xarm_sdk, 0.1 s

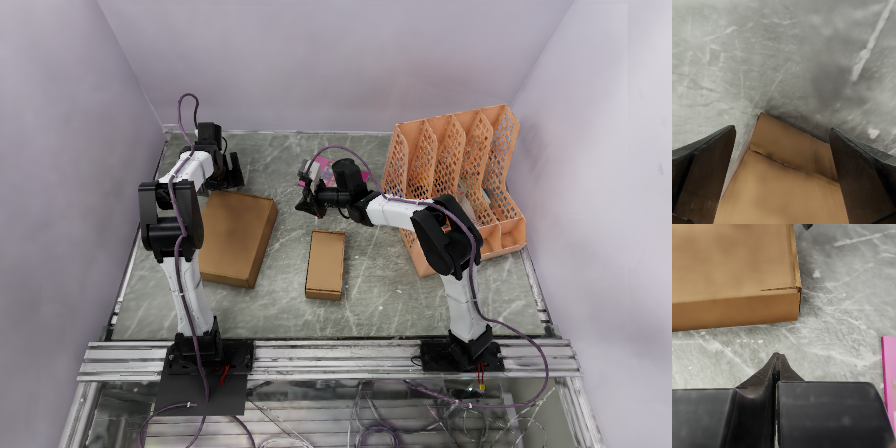R 394 108 89, 24 90 -36, 96 -27 -1, 0. L 479 341 49, 46 14 -88, 28 -96 -1, 84. Camera -186 43 943, 52 -4 -85, -1 -100 4
right.set_servo_cartesian([394.3, 107.9, 89.2, -177.7, -68.8, 72.3])
right.set_gripper_position(0)
left.set_servo_cartesian([479.0, 341.4, 49.3, -179.2, -28.6, 15.9])
left.set_gripper_position(783)

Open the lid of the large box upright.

right.set_servo_cartesian([408.0, 133.0, 72.4, -179.0, -70.7, 72.1])
left.set_gripper_position(778)
